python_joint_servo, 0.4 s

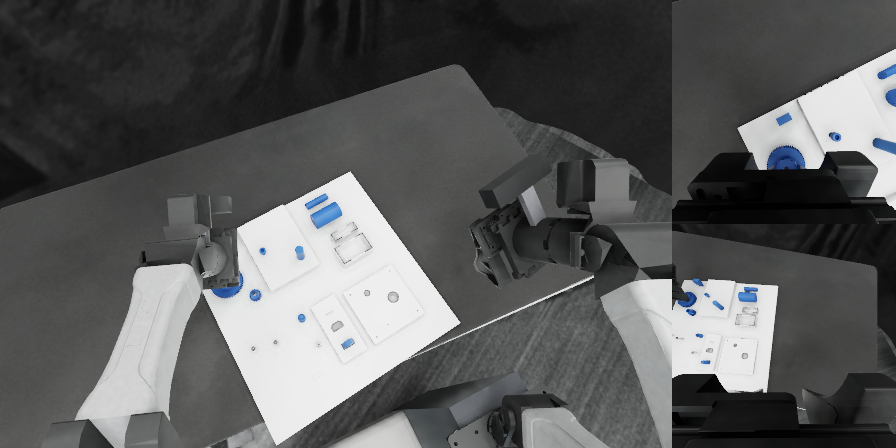R joints -23 67 65 -59 -18 -29, 239 -316 173, 54 11 -83, 18 -98 -1, 59. L joints -20 124 98 -42 0 0, 437 94 30, 35 -12 -93, -34 -94 0, 30. Camera 147 0 762, 38 -18 -91, -43 -90 0
right.servo_j([-0.410, 1.166, 1.130, -1.034, -0.320, -0.505])
right.gripper.move(0.059)
left.servo_j([-0.346, 2.169, 1.709, -0.734, 0.003, 0.004])
left.gripper.move(0.030)

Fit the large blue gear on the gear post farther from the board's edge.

left.servo_j([-0.397, 1.932, 1.524, -0.721, 0.006, 0.018])
left.gripper.move(0.015)
